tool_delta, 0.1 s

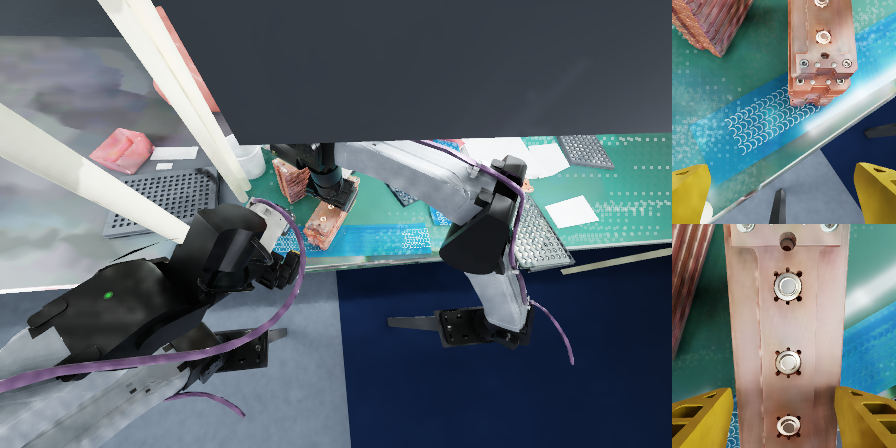R 15 435 277, 13 97 22, 88 -1 -47, 55. L -99 402 136, 28 79 55, 89 0 -46, 80. Camera 557, 4 90 43, 100 -5 0

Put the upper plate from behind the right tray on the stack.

R498498504500499500459 L500500500500500500501
